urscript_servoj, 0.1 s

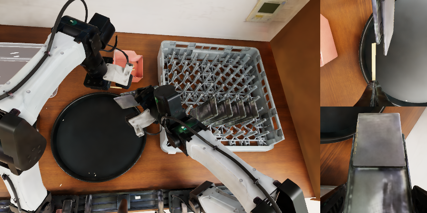R joints 29 76 42 -4 -1 -107, 333 -56 159, 67 41 -62, 37 54 76, 73. L joints -22 116 111 -79 8 76, 370 70 178, 3 -18 -98, -98 17 -6, 1. Camera 48 -12 760, 39 -15 -91, -3 -99 15
servoj([0.5129, 1.3342, 0.7269, -0.0709, -0.0109, -1.8749]) # right
rq_move(56) # right
servoj([-0.3823, 2.0263, 1.9400, -1.3820, 0.1474, 1.3329]) # left
rq_move(252) # left

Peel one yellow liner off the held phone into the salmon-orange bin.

rq_move(109) # right
servoj([-0.3596, 2.0535, 1.9557, -1.3576, 0.1923, 1.3075]) # left
rq_move(255) # left
